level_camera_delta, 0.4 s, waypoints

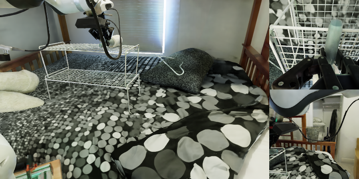R -163 216 955, 12 93 34, -95 1 31, 22. Camera 628, -2 46 89, 100 5 0

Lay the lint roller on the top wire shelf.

R498505514499499502478
